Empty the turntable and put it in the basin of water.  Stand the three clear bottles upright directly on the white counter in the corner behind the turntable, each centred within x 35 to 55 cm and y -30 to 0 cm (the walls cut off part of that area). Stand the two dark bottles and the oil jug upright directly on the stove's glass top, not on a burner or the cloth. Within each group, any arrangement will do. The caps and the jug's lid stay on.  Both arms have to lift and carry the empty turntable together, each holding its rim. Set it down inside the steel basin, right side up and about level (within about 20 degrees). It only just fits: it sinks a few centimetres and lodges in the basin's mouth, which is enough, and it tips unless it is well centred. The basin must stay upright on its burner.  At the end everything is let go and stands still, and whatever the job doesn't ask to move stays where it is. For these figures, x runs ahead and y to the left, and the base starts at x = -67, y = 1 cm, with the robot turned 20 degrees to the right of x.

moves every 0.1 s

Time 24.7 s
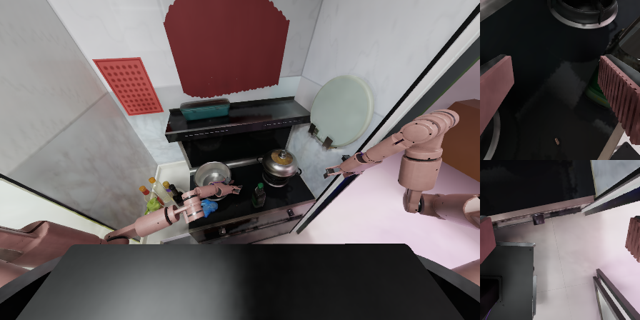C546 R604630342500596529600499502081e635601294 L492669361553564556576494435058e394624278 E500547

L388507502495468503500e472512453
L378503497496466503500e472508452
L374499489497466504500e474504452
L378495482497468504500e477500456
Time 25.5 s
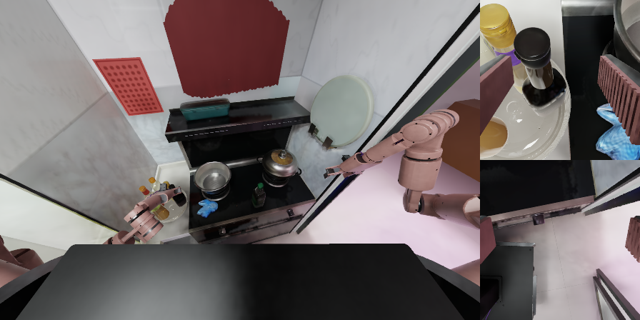C546 R604630342500596529600499502081e635601294 L399665353486570570598500519058e375627245 E500547

L485498494500496501500e498499495
L497500498
hold
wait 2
L500505508e498500506
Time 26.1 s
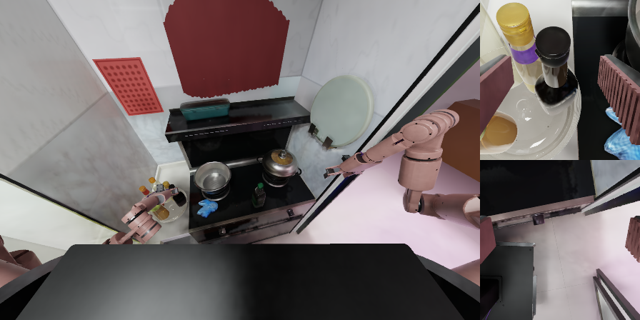C546 R604630342500596529600499502081e635601294 L397665352484570569598501521058e375626244 E500547

L497519523500501500500e494500516
L490530534e491499522
L487524526500499500500e493499518
L492510512e497500509
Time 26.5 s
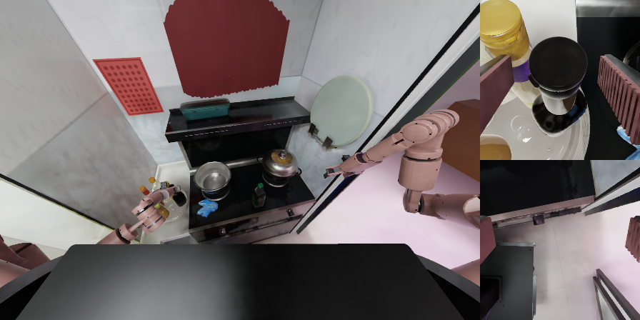C546 R604630342500596529600499502081e635601294 L393675363484571569598501521058e372626251 E500547

L499501503
hold
hold
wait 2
L500500500500500500460
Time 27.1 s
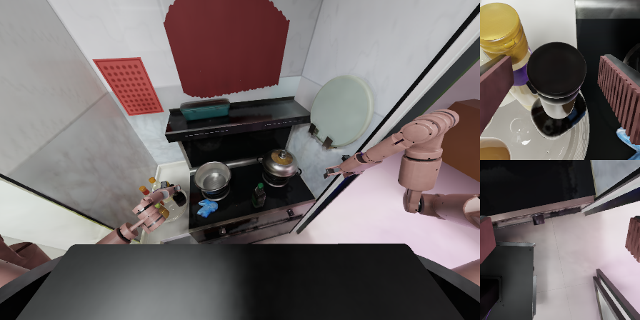C546 R604630342500596529600499502081e635601294 L393675363484570569598500521058e372626251 E500547

L500500500500500500460
L500500500500500500460
L500500500500500500471
L500500500500500500471
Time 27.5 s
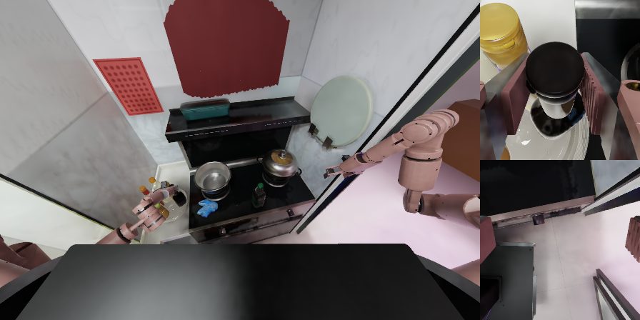C546 R604630342500596529600499502081e635601294 L393675363485570569598500521030e372626251 E500547

L500500500500500500471
L500494500
L500488500
L500486500
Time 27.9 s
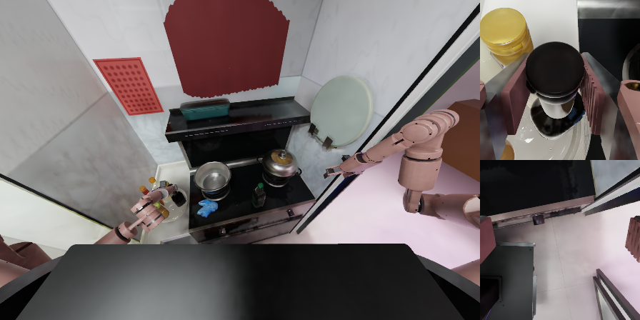C546 R604630342500596529600499502081e635601294 L393673363484571568598501522030e372626252 E500547

L501485500
L500485500
L501487501
L501488501
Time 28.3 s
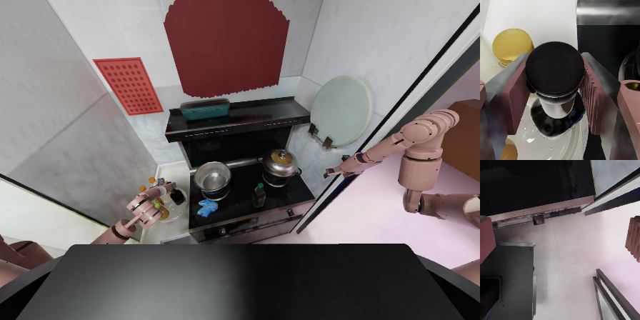C546 R604630342500596529600499502081e635601294 L393667363484571568598501522030e372626253 E500547

L500486501
L500485501
L501485501
L501485501
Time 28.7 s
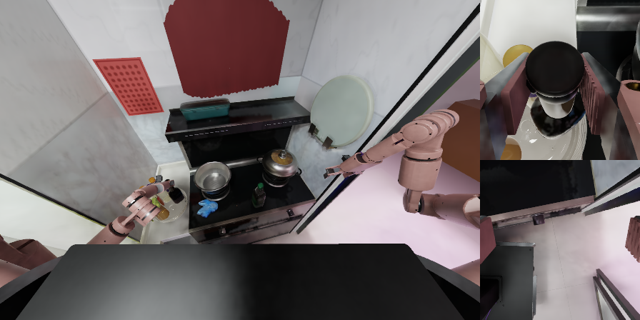C546 R604630342500596529600499502081e635601294 L393661363484571568598501522030e373627255 E500547

L500488501
L501494501
L500498500
hold
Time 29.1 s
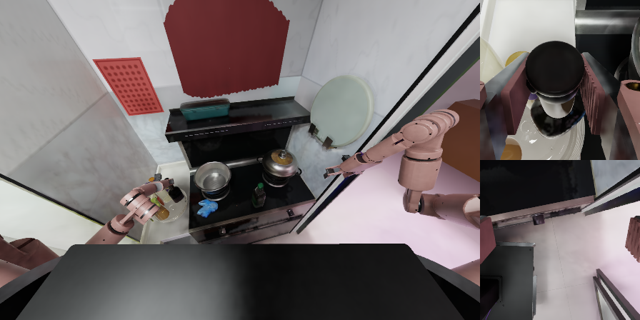C546 R604630342500596529600499502081e635601294 L393659363484571569598501522030e374627256 E500547

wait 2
L512501498499504500490e502501499
L544505491498515501490e507502495
L579507480498526501490e512503490
L601504469499532500490e515503486
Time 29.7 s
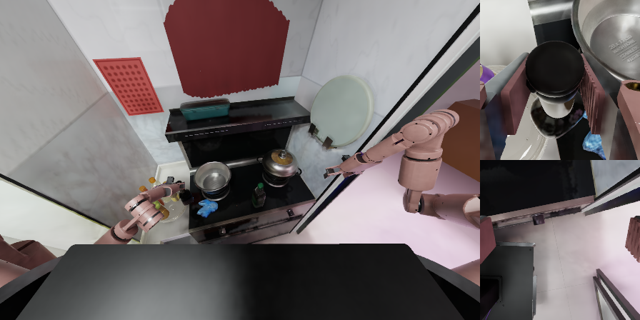C546 R604630342500596529600499502081e635601294 L417661357502572569600503493030e377627254 E500547

L603498461500532498490e516503486
L587494462501528498490e513502487
L552494474501517499490e508501491
L521497489501506499490e503500496
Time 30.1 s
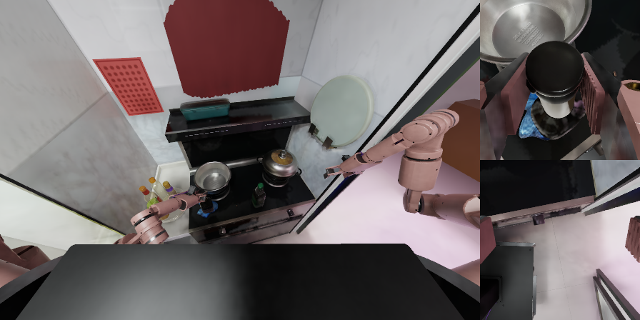C546 R604630342500596529600499502081e635601294 L446659343526572565592501461030e382628249 E500547

L504499498
hold
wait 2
L506501501500502500490e500500504
L524505503500508501490e503501512
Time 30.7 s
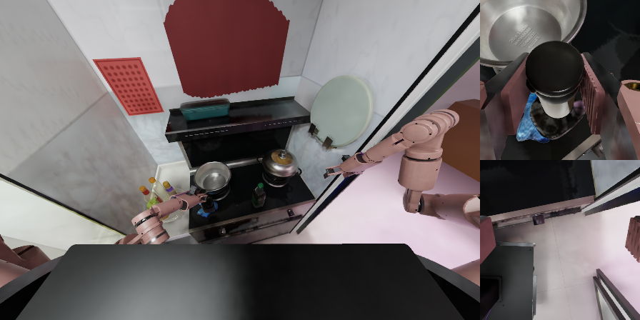C546 R604630342500596529600499502081e635601294 L450660343529571564591502458030e383628251 E500547

L545510506501515501490e508501522
L560514508502520501490e511500531
L567518508501522502490e514498539
L568520508500522502490e518495544
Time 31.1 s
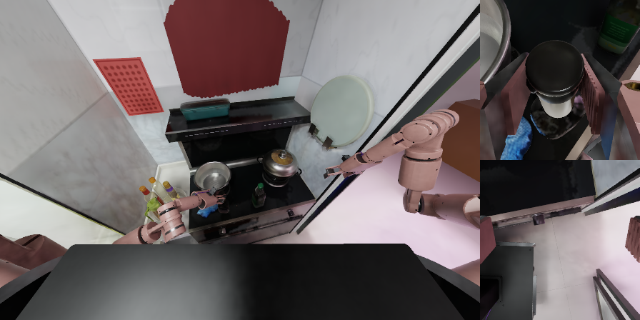C546 R604630342500596529600499502081e635601294 L476668344545572553574504432030e388627264 E500547

L565517510500522501490e519491545
L558516512500520500490e518488545
L548514514499516499490e517486542
L538509516499512499490e516484537
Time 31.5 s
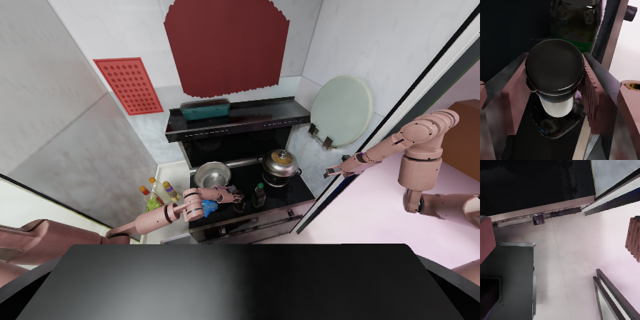C546 R604630342500596529600499502081e635601294 L499675348558573537552502415030e395623281 E500547

L530503517500508498490e514485531
L520501514500505498490e510488523
L511499509500503499490e506492513
L504499504e503497505
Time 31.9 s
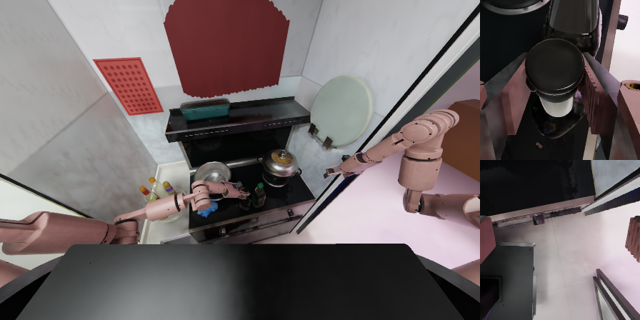C546 R604630342500596529600499502081e635601294 L506676353562572533546501411030e399618290 E500547

hold
hold
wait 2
L500505500e501500500
L500516501e502501498
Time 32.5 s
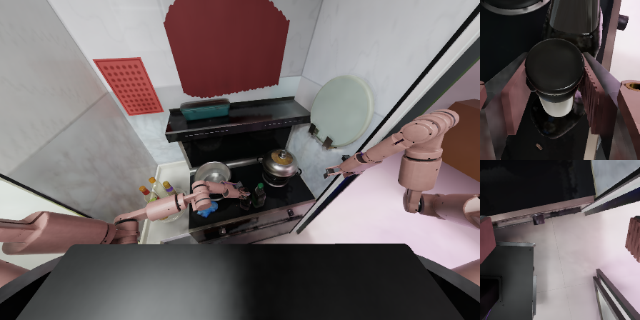C546 R604630342500596529600499502081e635601294 L506678353562571533546501411030e400618290 E500547

L500519500e503501497
L500510499e502500499
L500502500
hold
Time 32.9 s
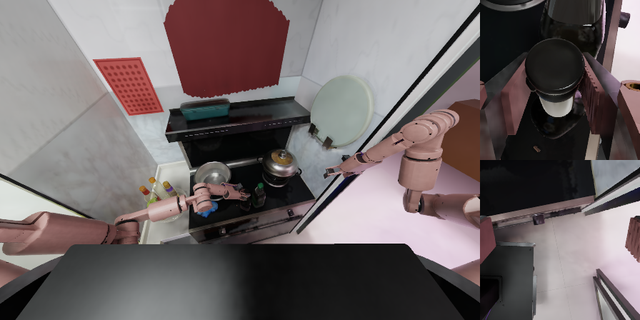C546 R604630342500596529600499502081e635601294 L507681353562571533546500411030e400618289 E500547

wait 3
L500500499500500500529
L499500500500500500529
L499500500500500500525
L500500500500500500508
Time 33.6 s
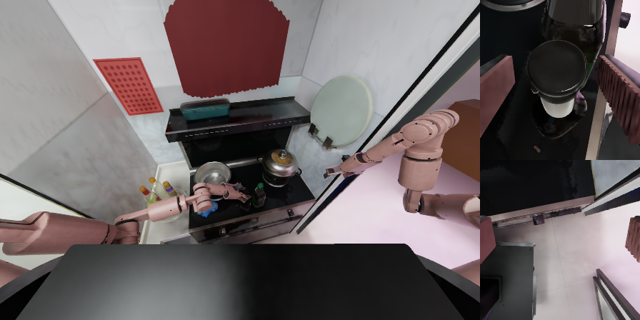C546 R604630342500596529600499502081e635601294 L507681353562571533546501411056e400618289 E500547

hold
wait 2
L496496498
L493491496
L492490496
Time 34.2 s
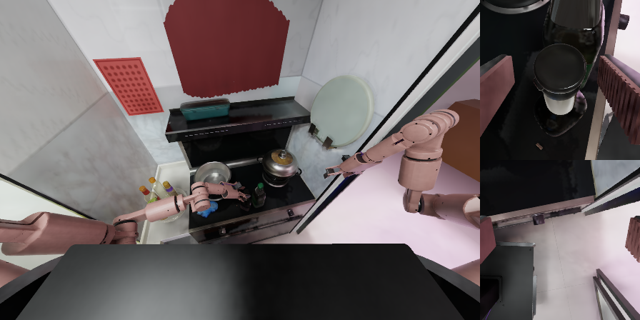C546 R604630342500596529600499502081e635601294 L506678353563571533546501411057e398619289 E500547

L492490495
L495495497
L495495497
L493491496
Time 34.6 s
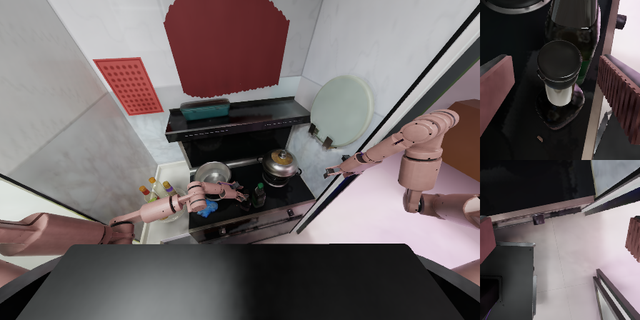C546 R604630342500596529600499502081e635601294 L503675351563571533546501411057e395620289 E500547

L492489496
L492490496
L495494498
L498499499
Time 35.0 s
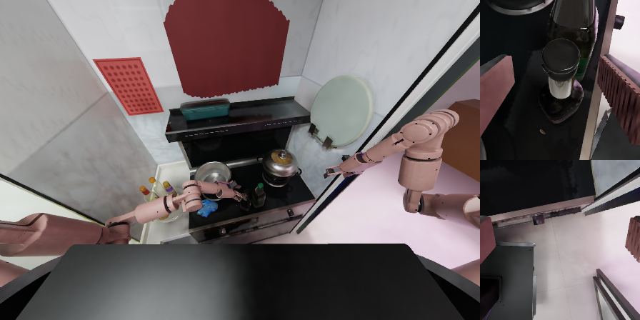C546 R604630342500596529600499502081e635601294 L500671350563570533546501411057e392620288 E500547

hold
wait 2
L498501502499499500500e501500501
L490501509498494501500e502500500
L480502518497488503500e502500499
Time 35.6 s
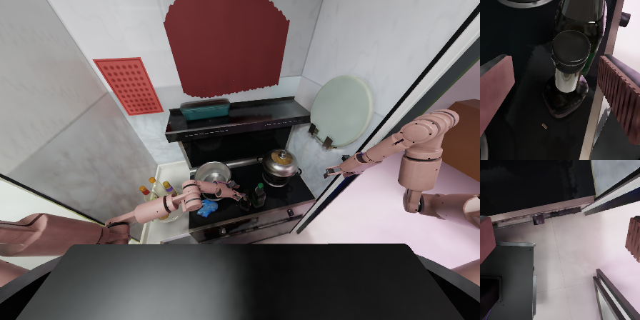C546 R604630342500596529600499502081e635601294 L496672352559573535552499414057e392620288 E500547

L468503526496484504500e503500498
L458502531495479504500e503501497
L447501534494473504500e504501496
L437501534494468503500e504502495
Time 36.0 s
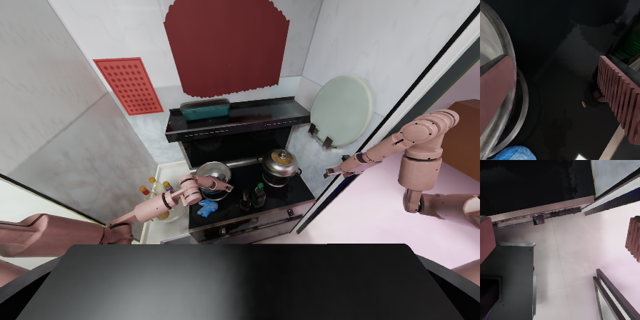C546 R604630342500596529600499502081e635601294 L476673366539579547579497439057e394620287 E500547

L428499531495465503500e505502494
L420498525495462503500e505501495
L415497518496459502500e506501495
L413495509497458502500e506501494
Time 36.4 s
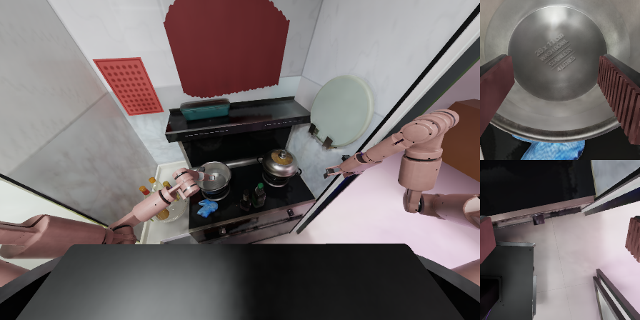C546 R604630342500596529600499502081e635601294 L441672377504583555600499495057e396621284 E500547

L414493499498459502500e507501495
L418492490499460501500e506501494
L424492482500461501500e506501495
L434491477501464502500e505501495
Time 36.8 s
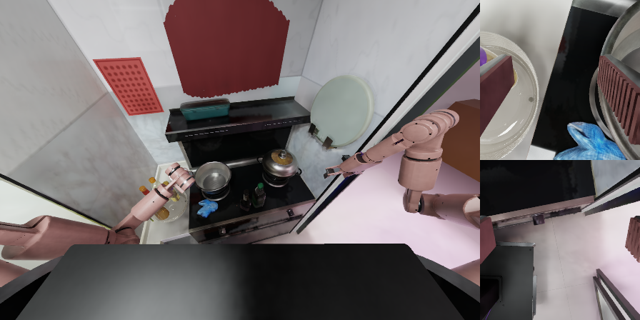C546 R604630342500596529600499502081e635601294 L406669372470584546585501553057e398622282 E500547

L445491476502469502500e504501496
L456493477502475501500e503501496
L469495481501482501500e503501497
L483497488500490501500e502500499
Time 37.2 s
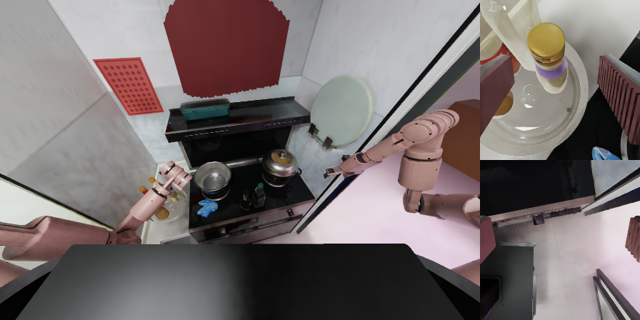C546 R604630342500596529600499502081e635601294 L389666363455582536563501578057e400622281 E500547

L494499496500496500500e501500500
hold
hold
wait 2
L493512507e494501500
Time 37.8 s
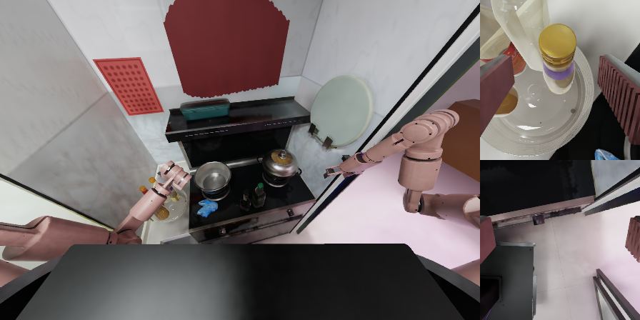C546 R604630342500596529600499502081e635601294 L388667363454582535561500579057e399622280 E500547

L477535518e481501502
L471539517e478501502
L482519507e489501500
L495504501
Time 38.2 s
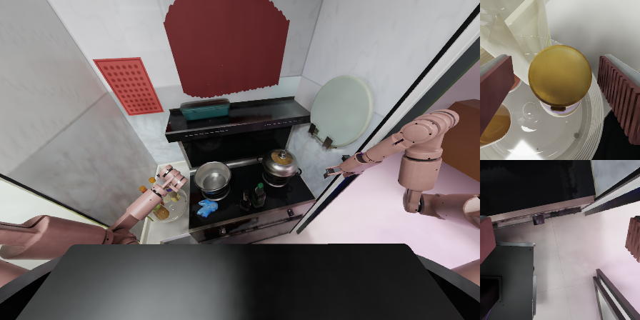C546 R604630342500596529600499502081e635601294 L379678368454582534561501579057e394622281 E500547

hold
hold
hold
L500500500500500500460
L500500500500500500460
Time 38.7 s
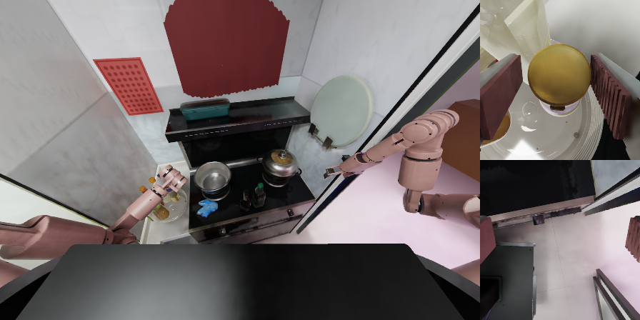C546 R604630342500596529600499502081e635601294 L379678368454582534561501579040e394622281 E500547

L500500500500500500460
L500500500500500500468
L500500500500500500468
L500500500500500500468
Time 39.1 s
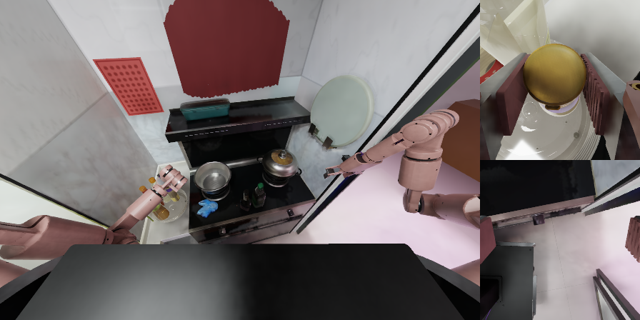C546 R604630342500596529600499502081e635601294 L379678368454582534561501579033e394622281 E500547

L500494500
L500488500
L501486501
L501486501
